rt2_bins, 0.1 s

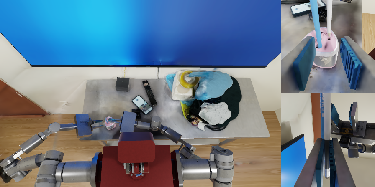R 327 176 164, 18 98 -1, -98 18 -1, 6. L 315 247 125, 23 -83 -51, -97 -26 -1, 29. Camera -36 -6 1311, 44 -2 -90, -2 -100 1

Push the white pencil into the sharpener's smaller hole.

0 128 128 126 128 128 128 252 128 128 128 128 128 128 153
